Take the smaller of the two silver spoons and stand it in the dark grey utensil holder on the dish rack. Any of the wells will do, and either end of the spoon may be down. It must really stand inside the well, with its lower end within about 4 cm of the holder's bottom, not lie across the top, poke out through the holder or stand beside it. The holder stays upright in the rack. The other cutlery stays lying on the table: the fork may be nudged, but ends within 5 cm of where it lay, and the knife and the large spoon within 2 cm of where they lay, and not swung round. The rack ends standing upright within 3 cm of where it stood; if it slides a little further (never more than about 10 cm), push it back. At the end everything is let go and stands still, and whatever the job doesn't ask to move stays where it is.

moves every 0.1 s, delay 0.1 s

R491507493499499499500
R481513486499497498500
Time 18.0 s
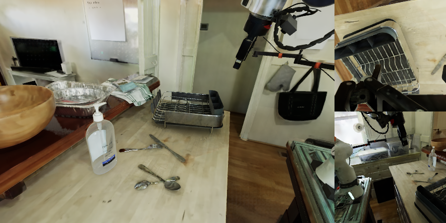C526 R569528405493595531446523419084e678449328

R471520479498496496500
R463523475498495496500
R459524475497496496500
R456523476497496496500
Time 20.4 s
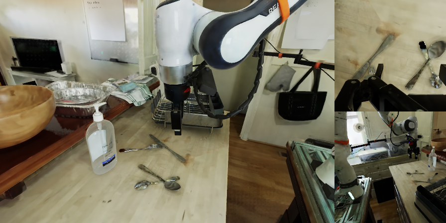C526 R512575363516598515489517402071e610458357

R461530482496489490500
R461531482496488489500
R462532482496488489500
R463534483495487488493
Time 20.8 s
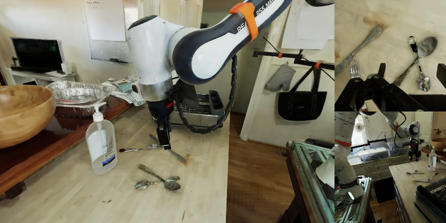C526 R504585357523596513501513401072e597469358

R463536484495486488493
R466533486495487488494
R470532490495487489500
R474528493495488490500
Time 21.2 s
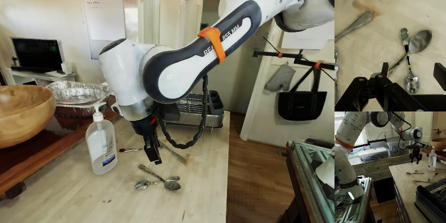C526 R497595351532594511515507401065e585484358

R478524496496489491500
R481519497497490492500
R484512499498493494500
R487509500499495496500
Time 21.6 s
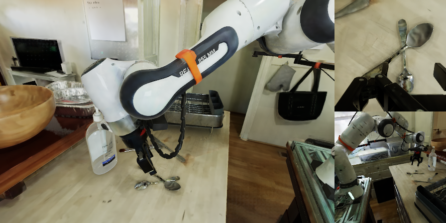C526 R493603349539592510524501403065e579497356

R489507502500497498500
R491506504501497498500
R493505504501497499500
R494505504501497499500
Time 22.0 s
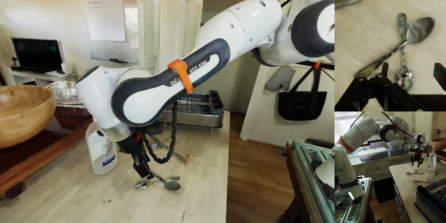C526 R491606348540591510525499403065e576503355

R495506503501498499500
R495504504
R495501504
R496499505502498499500
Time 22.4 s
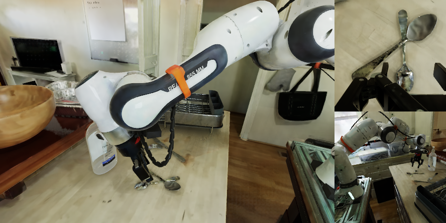C526 R491608348540591509526499403065e576505354

R496497505502498499500
R497496505502498499500
R497496505502498499500
R497497504
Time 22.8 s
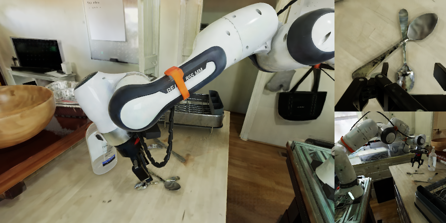C526 R491608348541591510526499403065e575506354

R498498503
R499500501
R499500501
R500500501
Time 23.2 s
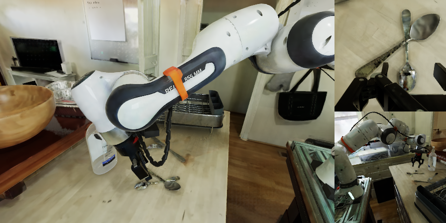C526 R490608349541591512527500404065e575507353

hold
hold
hold
hold
R503502500500500500460
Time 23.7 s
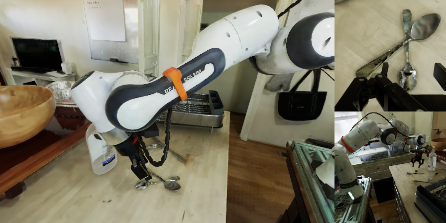C526 R490608349541591512527500404065e575508353

R505504500500500501460
R506505500500500501460
R507506500500500501466
R508507501499500502475
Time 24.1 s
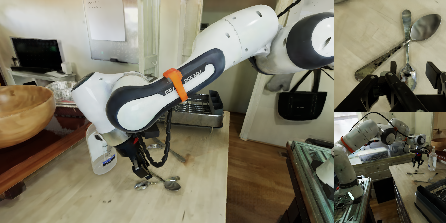C526 R490609349541590512528500404039e575508353

R507506501499500502484
R508505502499500503493
R509504501
R509501500
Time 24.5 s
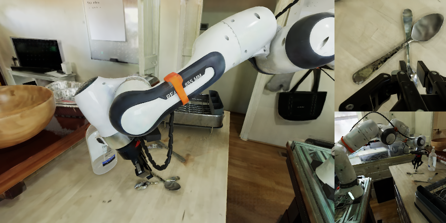C526 R491612349541591511528499404019e575507354

R510501500
R510502500500500503500
R509502500500500503500
R509503500500501503500
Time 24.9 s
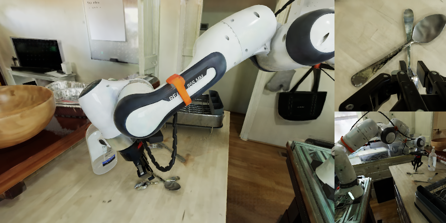C526 R493614350540591511529499404019e576506355

R508504499500501503500
R507503499500501503500
R507503499500501503500
R506504499
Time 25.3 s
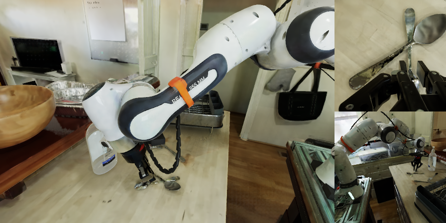C526 R493616350539591511529499404019e576505355

R506503499
R505504499
R505505499
R504505499501502502500
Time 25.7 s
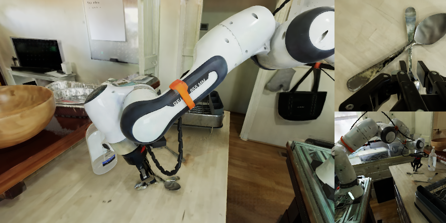C526 R494617350539591511530499405019e576505356

R504505499501502502500
R503506499501502502500
R502508499500502502500
R501509499500503503500
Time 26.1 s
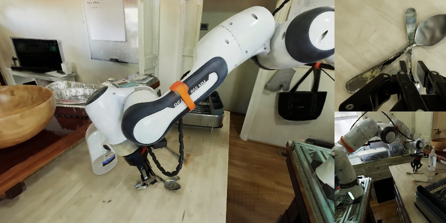C526 R495618350540591512530499405019e576505356

R501511498500503503500
R501511498500502502500
R502511498500502502500
R501511498500502502500
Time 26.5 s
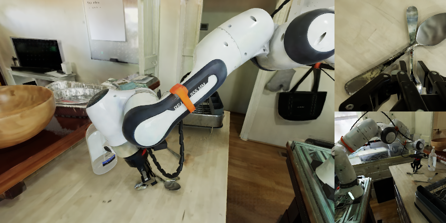C526 R495620350540591511530499405019e576506356

R500510498500502503500
R499510498501502503500
R499510498501502503500
R500500500500500500500
